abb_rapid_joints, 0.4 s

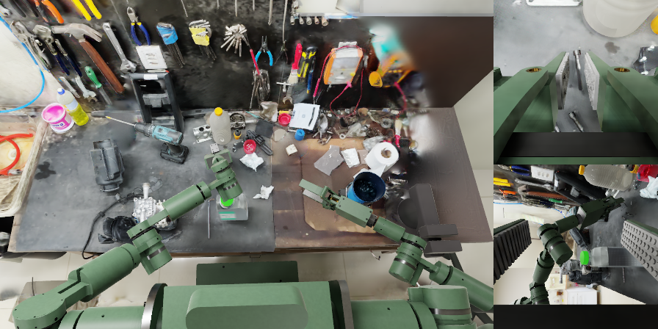R joints 96 -37 43 127 35 -9 -95, 377 -180 302, 54 81 -21, 0 -26 -97, 85. L joints -123 -115 146 -42 14 71 -80, 611 114 30, 49 12 -87, 29 -96 3, 16. Camera 69 -7 1296, 36 0 -93, -2 -100 -1
T_ROB_R: MoveAbsJ [95.8,-36.6,42.9,127.1,34.6,-9.2,-94.6], vmax, fine, tool0;
T_ROB_R: g_MoveTo 84.9;
T_ROB_L: MoveAbsJ [-123.0,-114.8,146.5,-42.3,14.3,71.4,-80.4], vmax, fine, tool0;
T_ROB_L: g_MoveTo 15.9;

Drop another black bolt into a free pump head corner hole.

T_ROB_R: g_MoveTo 85.2;
T_ROB_L: MoveAbsJ [-123.8,-115.5,146.2,-40.0,14.2,70.1,-80.6], vmax, fine, tool0;
T_ROB_L: g_MoveTo 17.6;
